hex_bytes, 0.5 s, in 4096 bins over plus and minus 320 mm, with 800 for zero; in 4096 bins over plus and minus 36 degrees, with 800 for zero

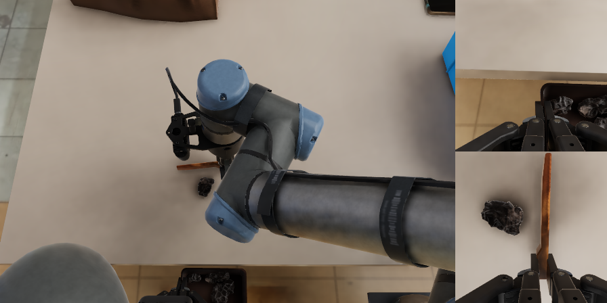R -10 822 336, 0 100 0, -12 0 99, 9. L -94 874 93, 5 71 71, 100 -7 0, 3. Camera 854, 0 92 40, 100 0 0

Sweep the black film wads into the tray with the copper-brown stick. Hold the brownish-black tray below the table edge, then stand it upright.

7FE6088298147F385BFFD800800800800800800FF7
